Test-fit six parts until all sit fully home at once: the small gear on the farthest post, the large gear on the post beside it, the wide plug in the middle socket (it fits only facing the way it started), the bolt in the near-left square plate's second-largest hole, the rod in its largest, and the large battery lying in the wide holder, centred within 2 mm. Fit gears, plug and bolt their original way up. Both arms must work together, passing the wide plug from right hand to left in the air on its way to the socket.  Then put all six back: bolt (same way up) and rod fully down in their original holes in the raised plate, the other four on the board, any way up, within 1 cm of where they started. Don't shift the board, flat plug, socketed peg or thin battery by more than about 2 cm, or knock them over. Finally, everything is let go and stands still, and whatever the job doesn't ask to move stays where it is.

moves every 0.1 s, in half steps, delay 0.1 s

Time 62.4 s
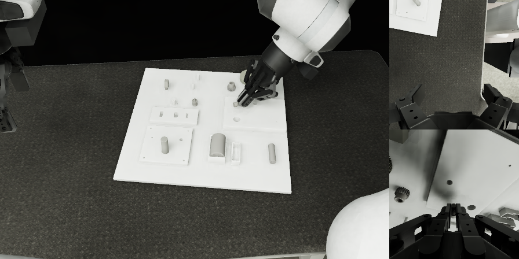C547 R533668427446583486525500403008e581538347 L437608359502600496509496400085e448520244

R500518498
R500516498
R500516500
R500514500
R500514500
R500512500
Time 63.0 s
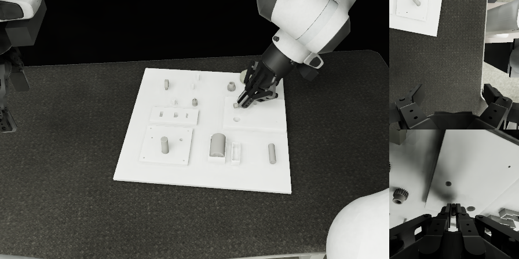C547 R533669426446583486525500403008e581538347 L437608359502600496509496400085e448520244

R500510502
R500504502
R502500504
R502498504
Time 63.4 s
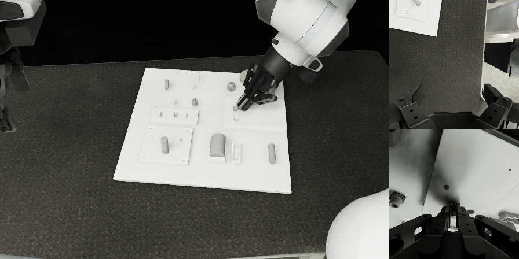C547 R533670426446583486525500403008e581539348 L437608359502600496509496400085e448520244

R502498504
R500498504
R500498504
hold
hold
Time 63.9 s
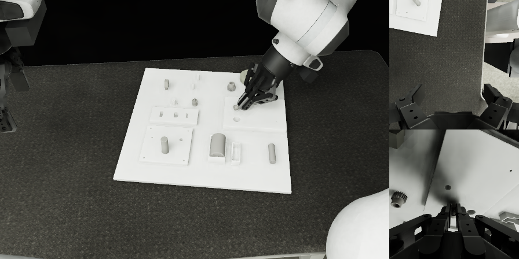C547 R533670427446583486525500403008e581539348 L437608359502600496509496400085e448520244

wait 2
R498498498
hold
R500496498498498502517
R500496498498498502517
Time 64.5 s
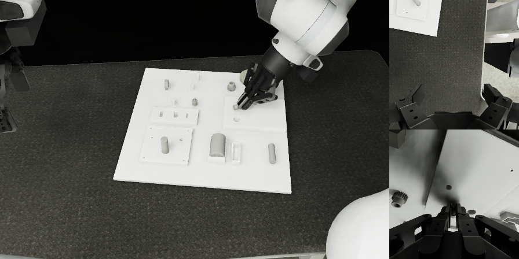C547 R533670427446583486525500403008e581539348 L437608359502600496509496400085e448520244

R500496498498500502516
R500498498498500502507
R500498496
R500498496
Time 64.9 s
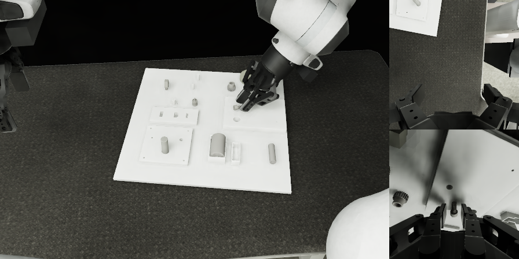C547 R533670427446583486525500403024e581539348 L437608359502600496509496400085e448520244

hold
hold
hold
hold
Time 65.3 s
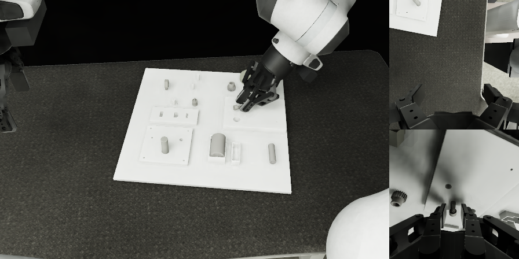C547 R533670426446583485526500403024e581539348 L437608359502600496509496400085e448520244

hold
R500492500
R498486500
R498476500
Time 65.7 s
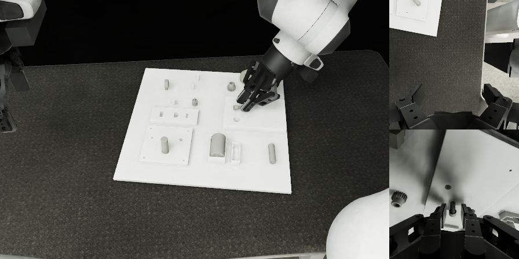C547 R533670427446583485526500403024e582539348 L437608359502600496509496400085e448520244

R498470500
R498462498503500492500
R496456496505500484500
R495460492509500469500
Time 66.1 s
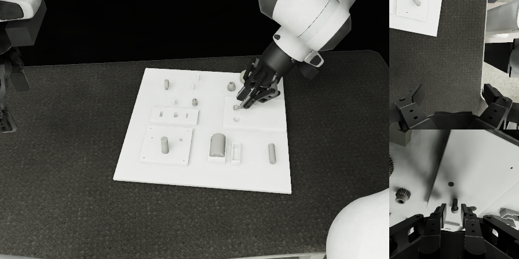C547 R533667428445583486526500403024e581538348 L437608359502600496509496400085e448520244

R495468486510500455500
R495480482512500445500
R497486482517502441500
R499490482519502441500
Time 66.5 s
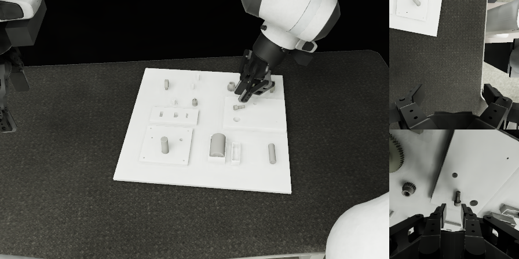C547 R531664428461591488527498404024e574534344 L437608359502600496509496400085e448520244

R505492484519502441500
R507492485521502443500
R507490489521502443500
R503488490522502446500
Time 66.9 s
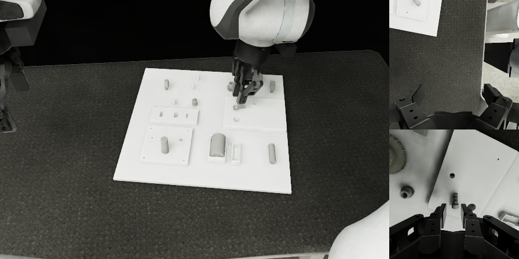C547 R531664427489599493527496404024e564531341 L437608359502600496509496400085e448520244

R499486492522502448500
R497486492522502448500
R497486490520502449500
R497484492518500449500
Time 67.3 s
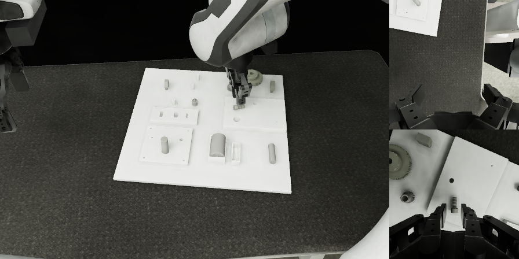C547 R531665426516599501527497404024e555531339 L437608359502600496509496400085e448520244

R496484496518500449500
R494484504520500447500
R491490507520500447500
R489496509520500447500
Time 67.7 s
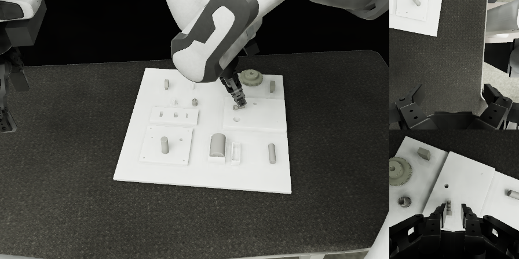C547 R531663424541591508526496404024e547532337 L437608359502600496509496400085e448520244

R487498511520500449500
R489500515518498455500
R489500517517498461500
R493500517514498475500
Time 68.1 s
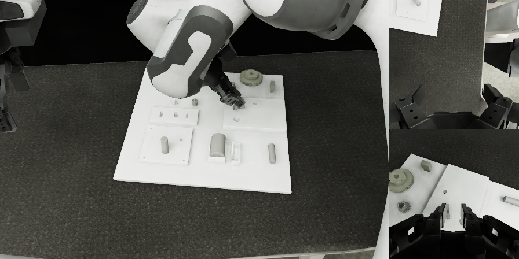C547 R530662423562577513525496403024e539536337 L437608359502600496509496400085e448520244

R495498518511498485500
R497496516509498493500
R497494514508498497500
R495494512508498497500
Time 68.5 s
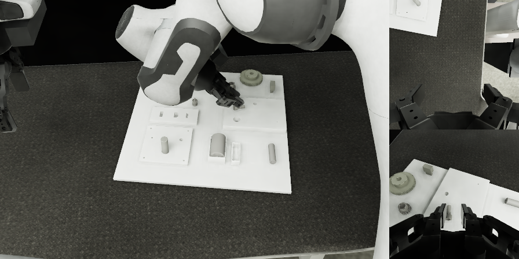C547 R530663424568572515525496403024e535539338 L437608359502600496509496400085e448520244

R493494509508498497500
R494496505506498498500
R494498502
hold
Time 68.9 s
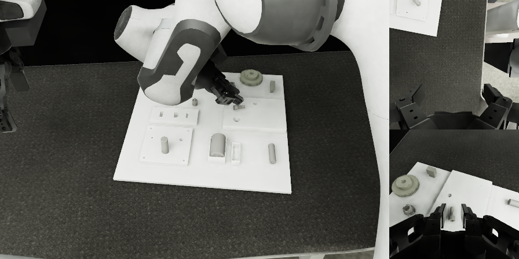C547 R529662425568571517526499403024e535539338 L437608359502600496509496400085e448520244

hold
hold
hold
hold
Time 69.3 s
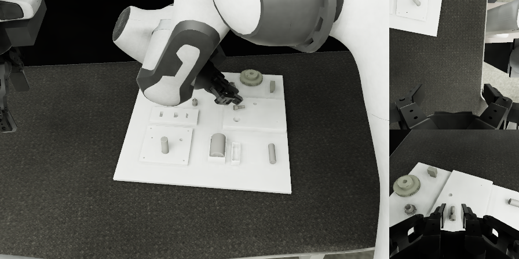C547 R529662425569571518526499403024e534539338 L437608359502600496509496400085e448520244

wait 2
R500512500
R500522500
R500528500
R500532502
R498528506
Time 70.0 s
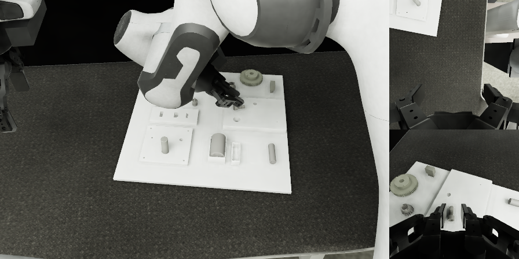C547 R530664425569570517525499403024e534540338 L437608359502600496509496400085e448520244

R495524508
R495520510
R495518510
R495516510
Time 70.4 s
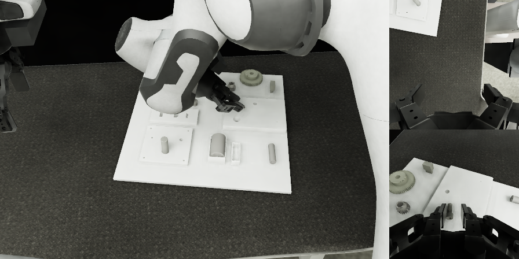C547 R530667424570570517525498403024e533541340 L437608359502600496509496400085e448520244

R495516510
R495516510
R495512510
R495510510
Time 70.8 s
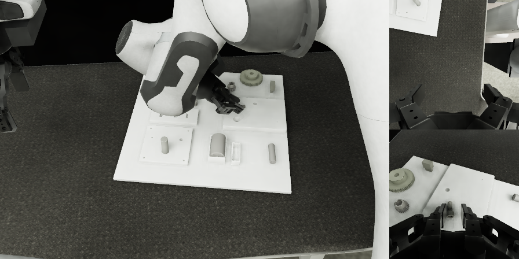C547 R530669424570570517525498403024e532542340 L437608359502600496509496400085e448520244

R495508510
R495506508
R495506508
R495506508
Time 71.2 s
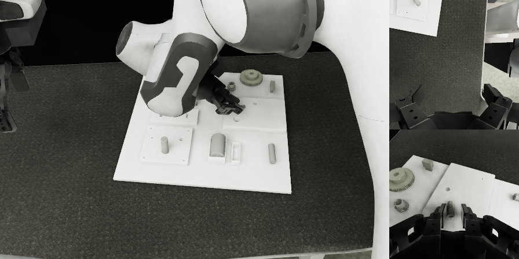C547 R530669425570570517525498403024e532543340 L437608359502600496509496400085e448520244

R496504506
R498504504
hold
hold
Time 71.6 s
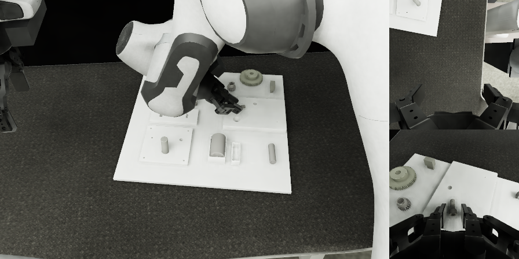C547 R529670425569571518526499403024e532543340 L437608359502600496509496400085e448520244

hold
R500500500500502500476
R500498500500502500476
R500500500498500500480
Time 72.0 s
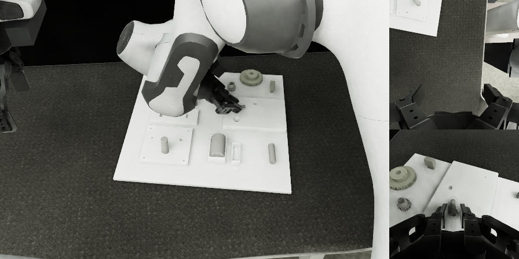C547 R529670426568571518526499403016e532543341 L437608359502600496509496400085e448520244

R500500498498500500489
R500500498498500500488
R498500498498500500488
hold
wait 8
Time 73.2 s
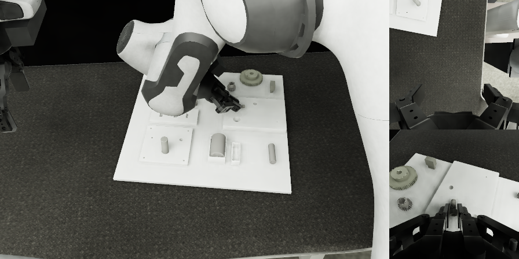C547 R529670426568571518526499403012e532543341 L437608359502600496509496400085e448520244

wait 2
R502488498
R502476498
R496456496498502504490
R493436491497504510490
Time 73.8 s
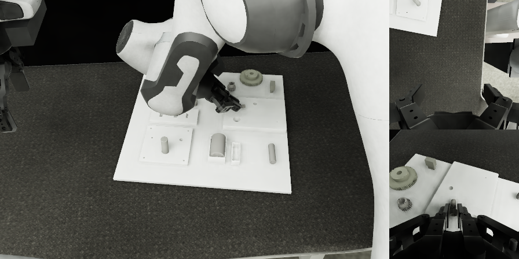C547 R529669426569571517526499403012e533543341 L437608359502600496509496400085e448520244

R481438482492506525490
R474444472489508537490
R471460464486510547490
R469474459486510553490
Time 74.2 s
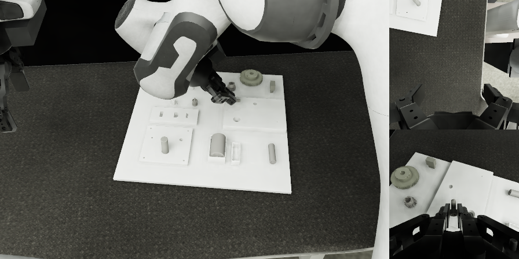C547 R525663425561578511522496403012e536539339 L437608359502600496509496400085e448520244

R469484457486508555490
R469488455488508555490
R467488455488508555490
R468488453490508555490
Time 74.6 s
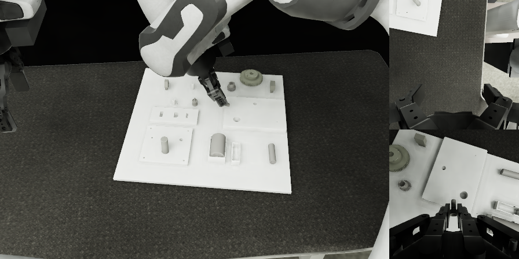C547 R519662421539592500518493402012e544534338 L437608359502600496509496400085e448520244

R467486455490506553490
R467486455492506554490
R469484455492506554490
R469484457494508554490
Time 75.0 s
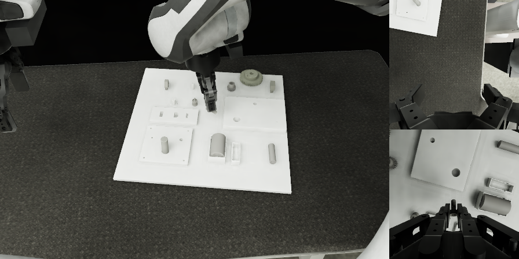C547 R512661416512599490516489402012e550531336 L437608359502600496509496400085e448520244

R471484458494508552490
R473484460494508552490
R475486460496506550490
R477488462496506550490
